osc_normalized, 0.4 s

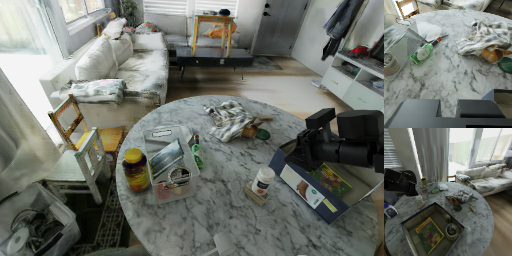R 397 -27 194, 82 -3 -57, -4 -100 0, 0. Camera 295 453 604, 59 -51 -63, -61 -79 6

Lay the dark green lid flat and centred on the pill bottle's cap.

[0.163, -0.238, 0.009, 0.000, 0.005, -0.098, 1.00]
